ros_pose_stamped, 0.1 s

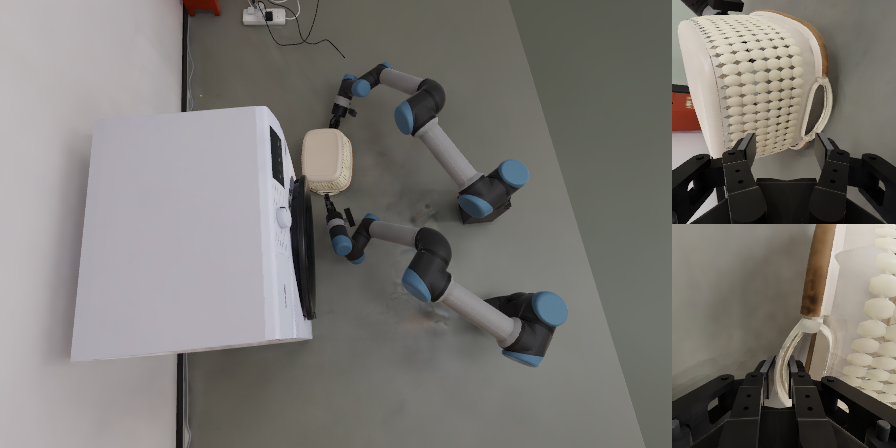R 652 -691 50, 44 78 -45, 23 39 89, 12. L 695 -326 119, 10 -88 -47, -23 44 -87, 53. Camera 728 265 1712, -3 -29 -96, -99 11 0
right_pose: {position: {x: 0.6522, y: -0.6913, z: 0.0502}, orientation: {x: 0.220, y: 0.822, z: 0.509, w: 0.131}}
right_gripper: {position: 0.0121}
left_pose: {position: {x: 0.6945, y: -0.3257, z: 0.1194}, orientation: {x: 0.126, y: -0.849, z: 0.514, w: 0.015}}
left_gripper: {position: 0.0528}

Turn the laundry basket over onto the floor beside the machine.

right_pose: {position: {x: 0.6438, y: -0.7001, z: 0.0454}, orientation: {x: 0.214, y: 0.821, z: 0.512, w: 0.132}}
right_gripper: {position: 0.0256}
left_pose: {position: {x: 0.6961, y: -0.3209, z: 0.1569}, orientation: {x: 0.125, y: -0.848, z: 0.514, w: 0.014}}
left_gripper: {position: 0.0848}
